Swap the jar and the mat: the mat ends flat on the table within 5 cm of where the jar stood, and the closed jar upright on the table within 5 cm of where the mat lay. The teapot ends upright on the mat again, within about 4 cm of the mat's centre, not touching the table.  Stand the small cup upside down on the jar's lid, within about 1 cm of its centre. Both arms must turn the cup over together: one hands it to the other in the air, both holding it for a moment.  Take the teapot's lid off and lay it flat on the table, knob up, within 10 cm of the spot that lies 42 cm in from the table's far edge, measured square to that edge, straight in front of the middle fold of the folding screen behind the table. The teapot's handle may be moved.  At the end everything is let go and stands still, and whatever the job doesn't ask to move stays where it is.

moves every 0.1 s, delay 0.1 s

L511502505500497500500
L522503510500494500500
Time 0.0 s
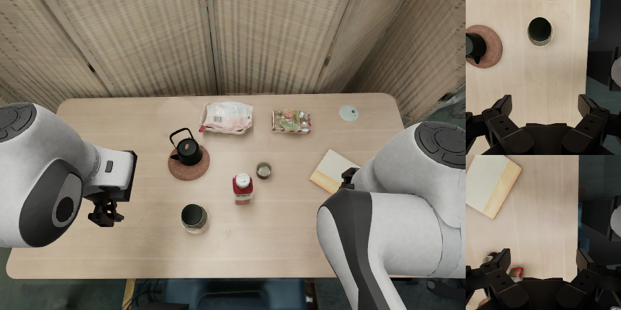C565 R560655284501600499493499400085e553570167 L435653294502600500498500400085e429569176

L535506516500491500500
L544508520499489500500
L549510522498488500500
L539509518498490500500
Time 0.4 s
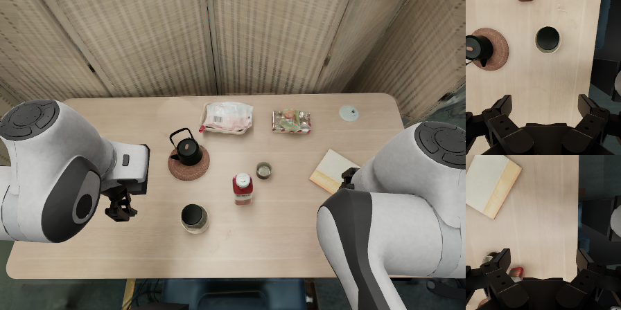C565 R560655284501600499493499400085e553570167 L443654298501600502506502400085e430567179

L539510519498490500500
L540509521498488499500
L546509522498487499500
L539508519498490499500
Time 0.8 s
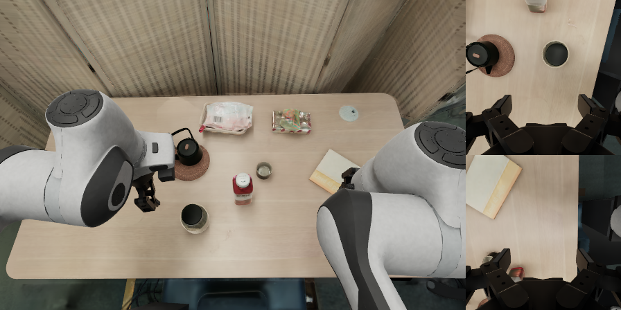C565 R560655284501600499493499400085e553570167 L453656303501600502515502401085e432565187

L541509519498490499500
L543510520498488499500
L547510522498487499500
L540509518498489499500
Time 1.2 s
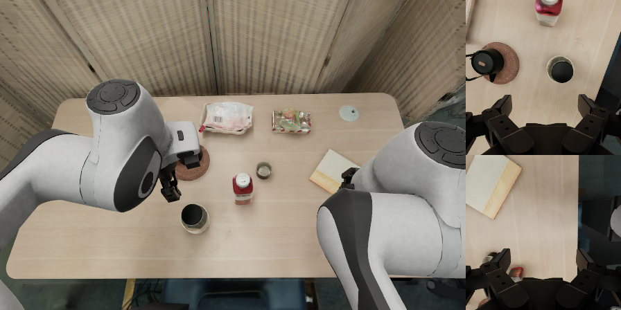C565 R560655284501600499493499400085e553570167 L464658308500600502525502403085e435562195

L541510519497489499500
L543510520497488499500
L547511522498487499500
L540510519498490499500
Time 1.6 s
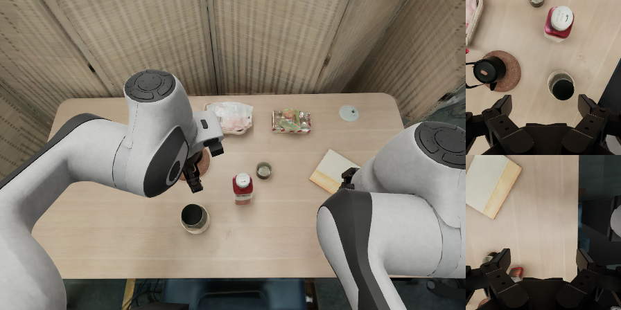C565 R560655284501600499493499400085e553570167 L475659313501600501535501406085e437561204

L540510520498490500500
L540510522498489500500
L544511524499488501500
L537510520499490501500
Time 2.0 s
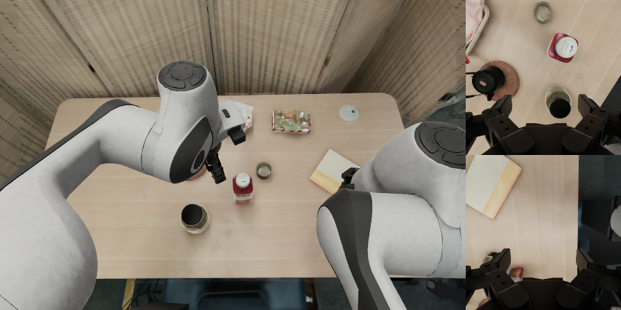C565 R560655284501600499493499400085e553570167 L486661319501600501545500411085e439561213

L539511521499490501500
L541511522499489501500
L545511524499488501500
L539510520498490500500
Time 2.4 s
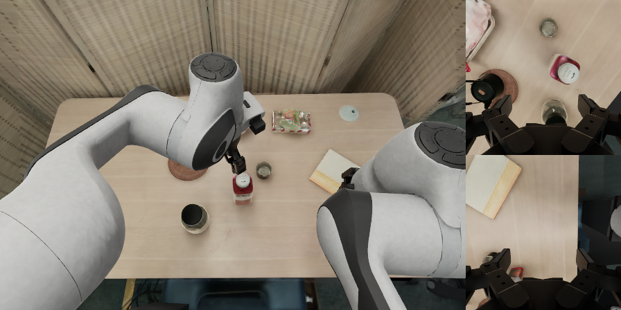C565 R560655284501600499493499400085e553570167 L496663324501600501553501416085e441562223

L541512521498490500500
L541512522498489501500
L545513523498487501500
L538511519498490501500
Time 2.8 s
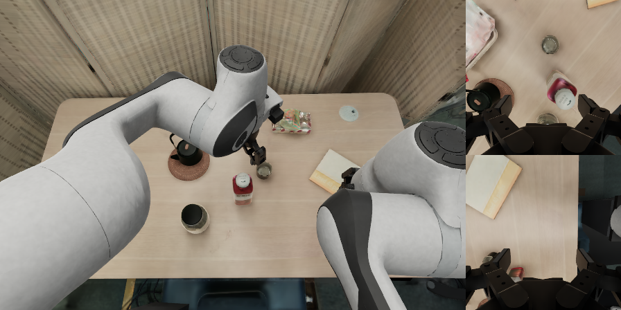C565 R560655284501600499493499400085e553570167 L507665330501600502562501421085e443565233

L536520517498490501500
L533527516497489502500
L534534516497489502500
L527529513498491502500
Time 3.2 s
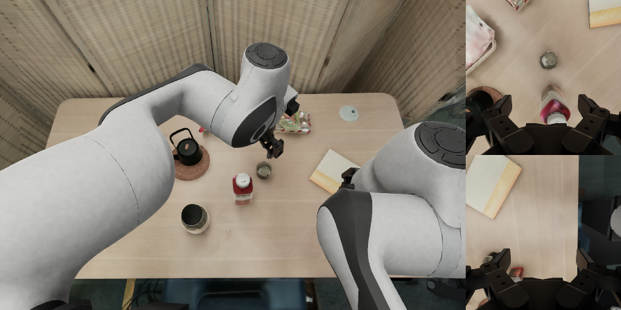C565 R560655284501600499493499400085e553570167 L516668334501600502568500427085e445568242

L521536511498494501500
L514541510499496501500
L510548510
L508541508
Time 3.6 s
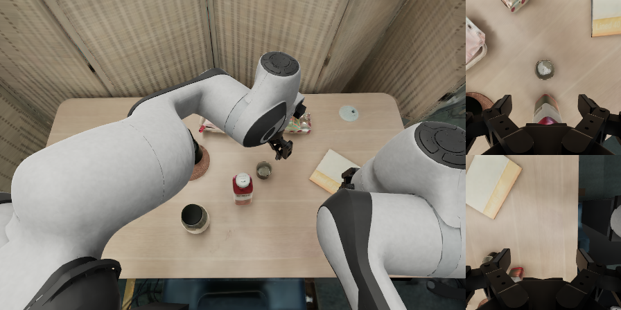C565 R560655284501600499493499400085e553570167 L522677336501600500573499431085e448573251

L506543506
L505542504
L504541503
L503538502
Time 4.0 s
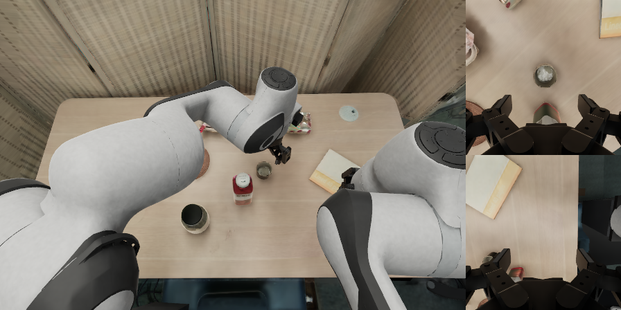C565 R560655284501600499493499400085e553570167 L523690338501600499573499432085e451578257

L502531501
L501526500
L500522500
L500519500
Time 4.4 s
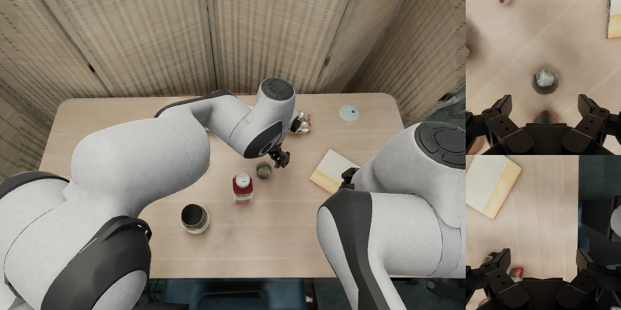C565 R560655284501600499493499400085e553570167 L524698338501600499573498432085e452581261

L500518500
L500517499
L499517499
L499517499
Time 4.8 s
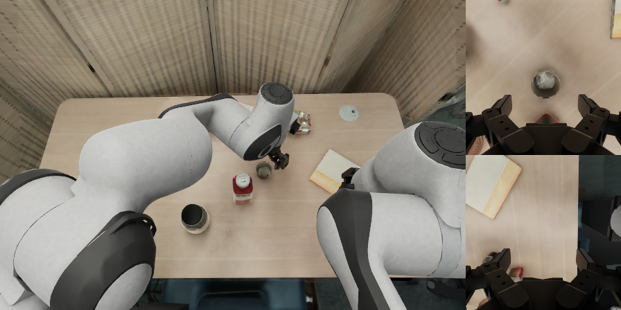C565 R560655284501600499493499400085e553570167 L524702339501600499573498432085e453582262

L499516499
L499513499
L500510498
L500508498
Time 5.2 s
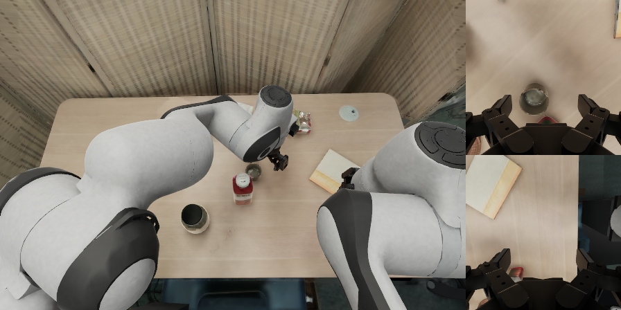C565 R560655284501600499493499400085e553570167 L524704339501600499573498432085e453583263

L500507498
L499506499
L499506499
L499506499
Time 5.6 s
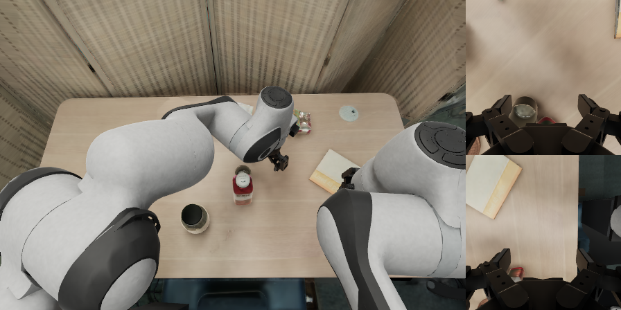C565 R560655284501600499493499400085e553570167 L524705339501600499573499432085e453583263

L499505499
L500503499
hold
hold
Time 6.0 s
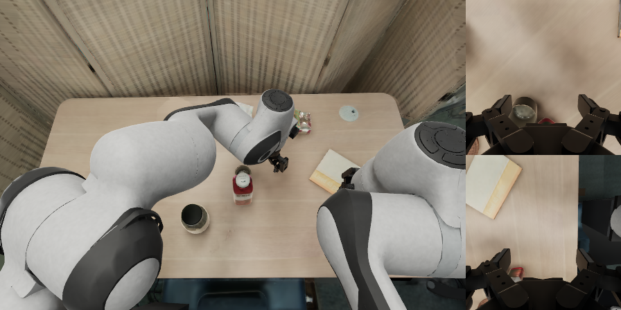C565 R560655284501600499493499400085e553570167 L524706338500600499574500433085e454584263

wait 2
L496499500498497501500
L493500501497493502500
L486502500493486503500
L482503499490481504500
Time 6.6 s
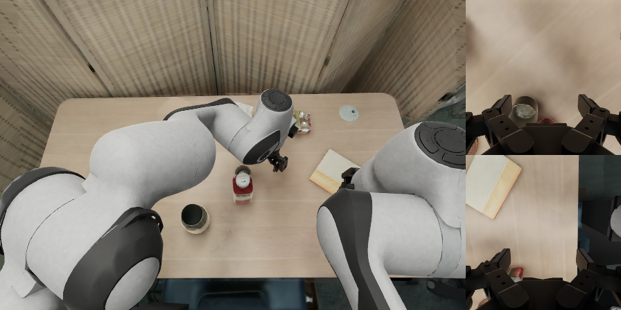C565 R560655284501600499493499400085e553570167 L523707339499600499577500436085e454584263

L481503500488477504500
L482502501487476504500
L484503501486475504500
L485503501485475504500
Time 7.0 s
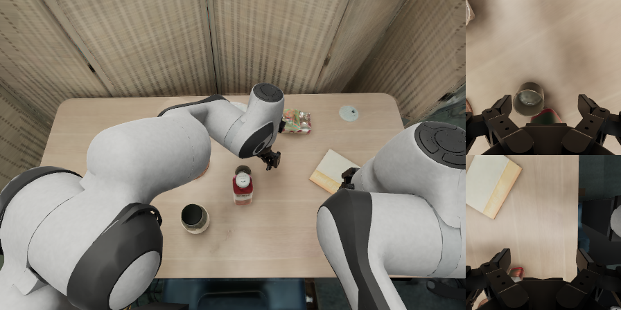C565 R560655284501600499493499400085e553570167 L516708338496600491587499451085e453584264

L485504501485475503500
L486504501485475503500
L487505500486476503500
L489505500486476503500
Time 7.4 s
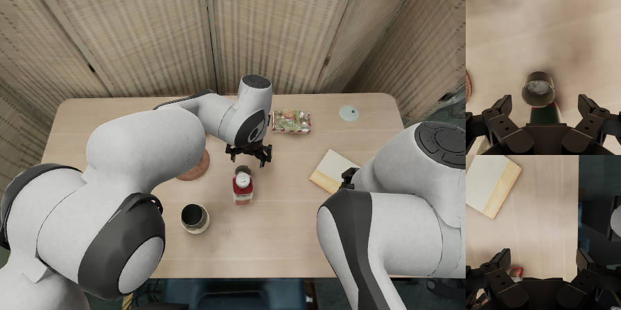C565 R560655284501600499493499400085e553570167 L509709338495597477598500478085e453587267

L494511497489483501500
L498517494491489500500
L502521491494494499500
L504521489495497499500
